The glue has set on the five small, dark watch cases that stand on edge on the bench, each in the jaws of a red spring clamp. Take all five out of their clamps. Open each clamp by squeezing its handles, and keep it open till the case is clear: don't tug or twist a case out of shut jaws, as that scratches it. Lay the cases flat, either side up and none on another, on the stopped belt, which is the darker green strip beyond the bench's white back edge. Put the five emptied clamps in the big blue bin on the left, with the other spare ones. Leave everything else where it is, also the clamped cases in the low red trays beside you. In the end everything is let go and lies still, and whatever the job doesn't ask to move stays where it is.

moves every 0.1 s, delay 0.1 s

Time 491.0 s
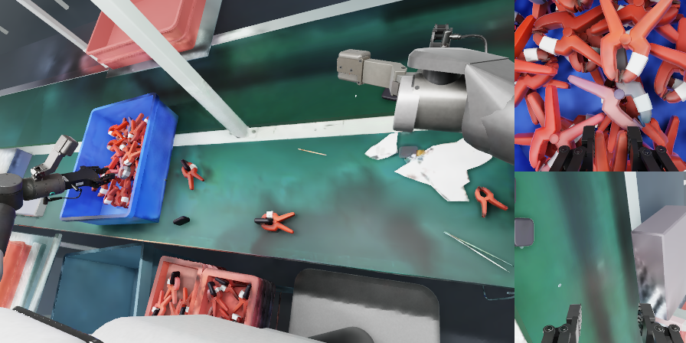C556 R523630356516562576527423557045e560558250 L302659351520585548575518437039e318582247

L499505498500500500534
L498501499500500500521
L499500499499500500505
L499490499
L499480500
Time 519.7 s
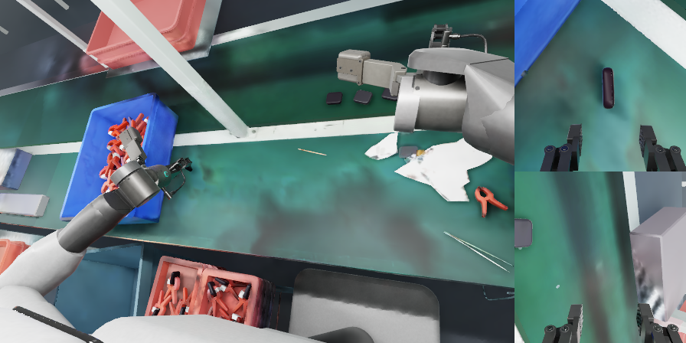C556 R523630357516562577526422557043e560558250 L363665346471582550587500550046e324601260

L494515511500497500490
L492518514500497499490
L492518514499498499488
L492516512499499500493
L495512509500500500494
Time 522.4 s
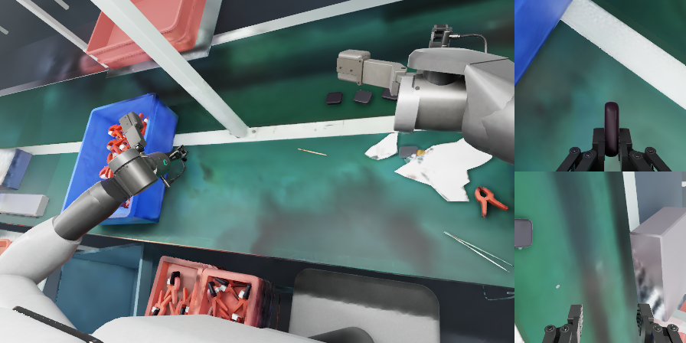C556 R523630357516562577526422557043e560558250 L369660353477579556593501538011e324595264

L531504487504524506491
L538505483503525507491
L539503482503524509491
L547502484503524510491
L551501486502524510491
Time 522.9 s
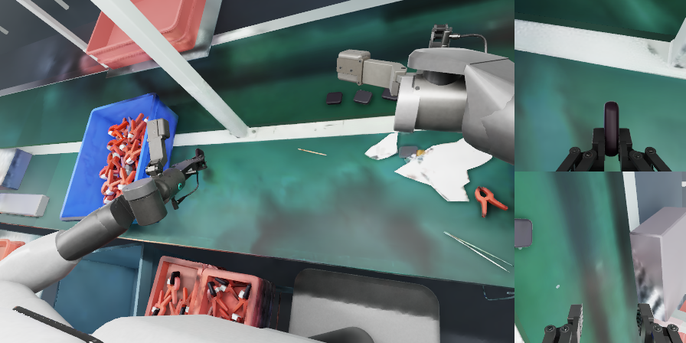C556 R523630357516562577526422557043e560558250 L388660347492571570599516495011e325596264

L554500490503524511491
L555497496504523512491
L559497503504523512491
L560496510505523512491
L560497520506522512491e535527530
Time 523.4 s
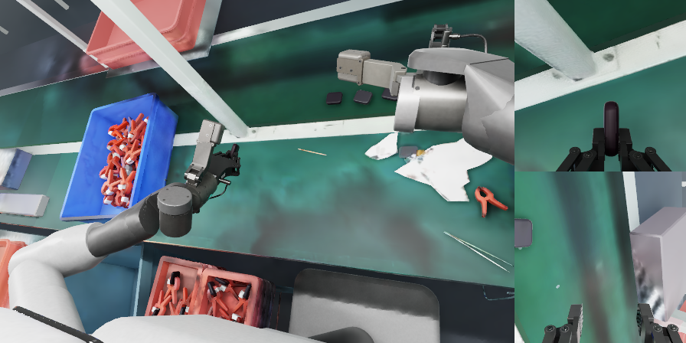C556 R523630357516562577526422557043e560558250 L416659346507567574582539457011e335605276

L560496527506521513491e539523531
L556499534506520513491
L554498541507520514491
L546500545507519515491
L543500547508519515491
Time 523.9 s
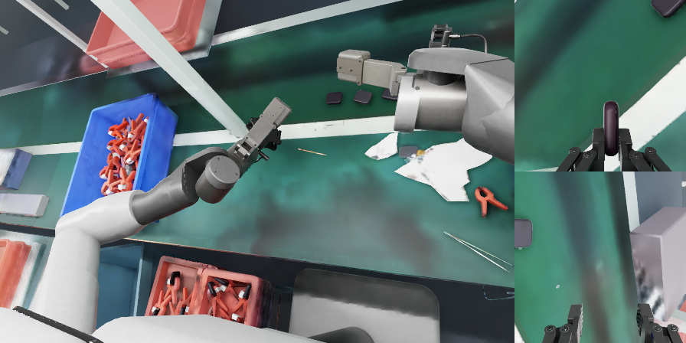C556 R523630357516562577526422557043e560558250 L444659364521561576547562437011e353607293

L533503545508519517491
L526505540507519518491
L515507530506518518491
L509507520506518517491
L503513510504514514491
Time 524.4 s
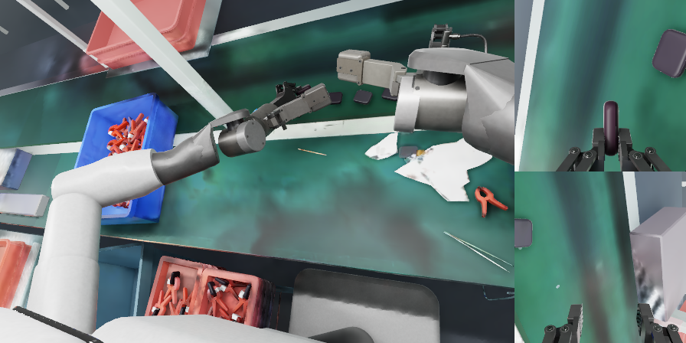C556 R523630357516562577526422557043e560558250 L457663381529560574503577436011e368594304

L500517504503511512491
L501523501501506506491
L500527501
L500525499e504519498
L500520498e502516498
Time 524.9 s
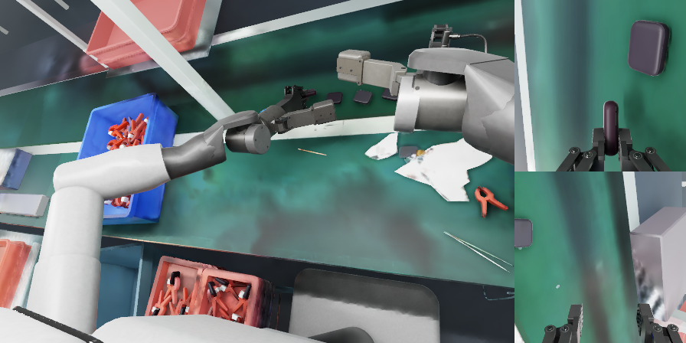C556 R523630357516562577526422557043e560558250 L456673382530561573489578439011e372592306

L501509498499500500514
L502503499500500500513
L500501493500500500510
L496501486
L493499481
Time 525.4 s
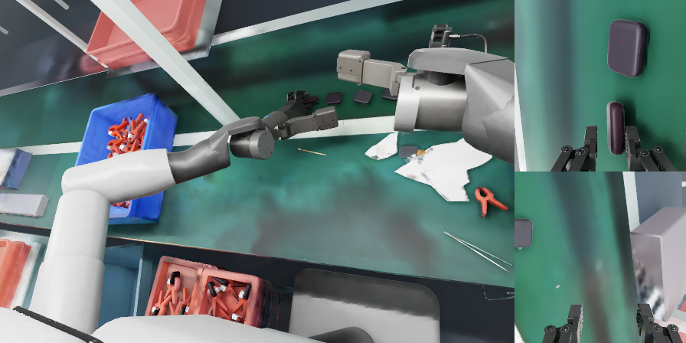C556 R523630357516562577526422557043e560558250 L456675380530562573489578438022e370595305

L492496481
L494480483500500500525
L495464486500500500525
L497457490501501499534
L497460491501501499521e483487495
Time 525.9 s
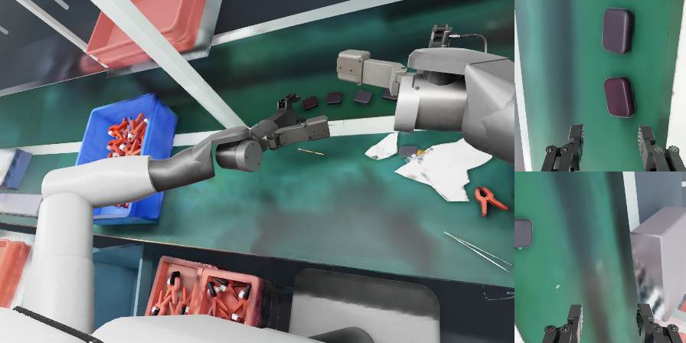C556 R523630357516562577526422557043e560558250 L452664371530562573489578438054e363591303

L497472493500500500519e488492496
L499481495500500499509
L500491498500500500505
L500496500
hold
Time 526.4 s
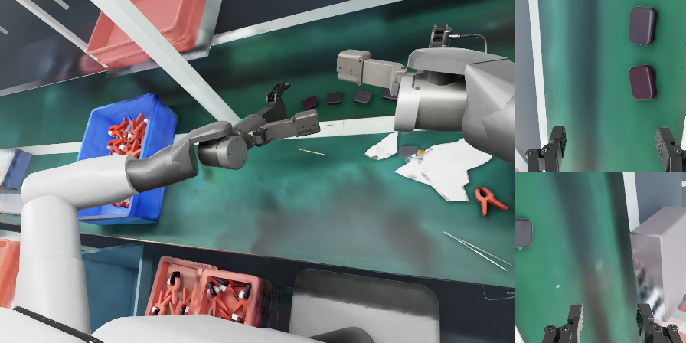C556 R523630357516562577526422557043e560558250 L451656369530562573489578438072e359587301

hold
hold
hold
hold
hold
hold
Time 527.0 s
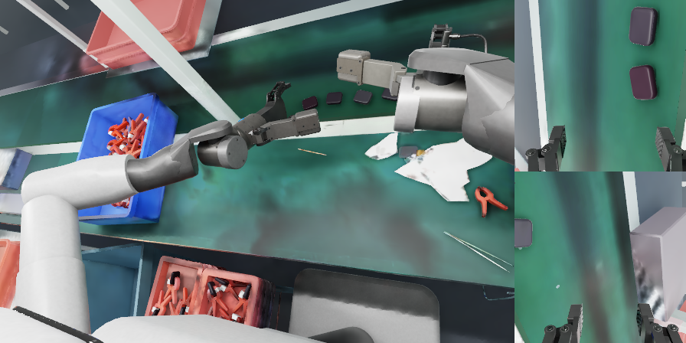C556 R523630357516562577526422557043e560558250 L451656369530562573489578438072e359587302

hold
hold
hold
hold
hold
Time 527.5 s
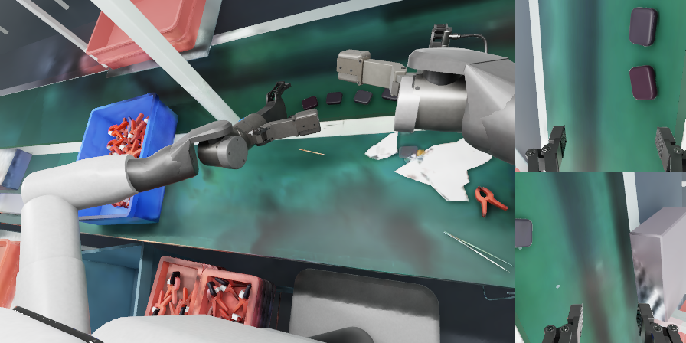C556 R523630357516562577526422557043e560558250 L451656369530562573489578438072e359586302

hold
hold
hold
hold
hold
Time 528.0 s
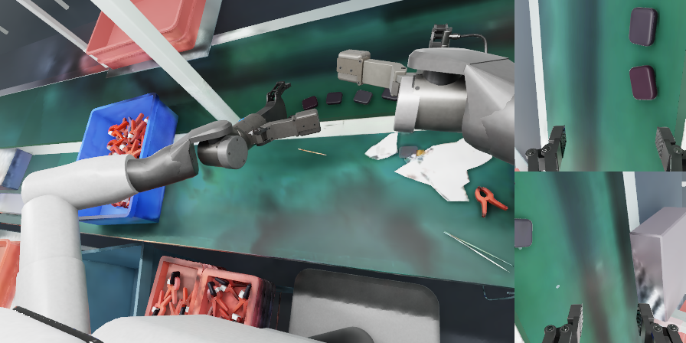C556 R523630357516562577526422557043e560558250 L452656369530562573489578438072e359586302

done
